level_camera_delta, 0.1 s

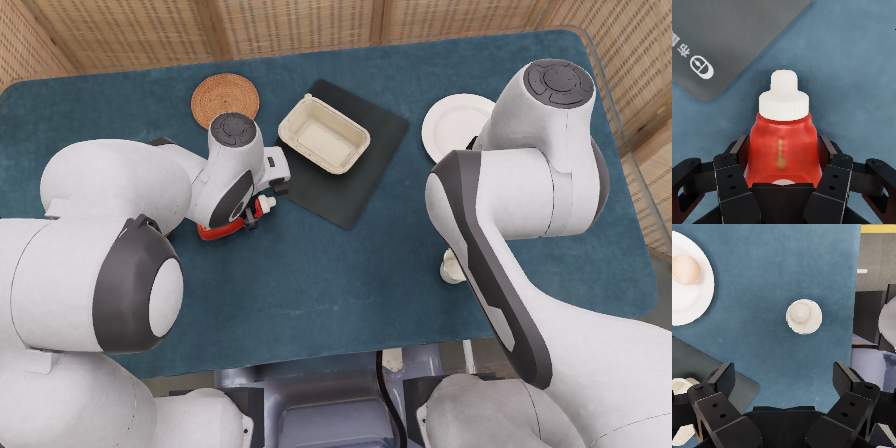R 221 784 285, -1 100 -3, 9 -3 -100, 85. L -188 1045 365, -11 99 -4, 32 -1 -95, 59. Camera 1077, 0 95 30, 100 0 0

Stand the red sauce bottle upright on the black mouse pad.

L499450500500500500460
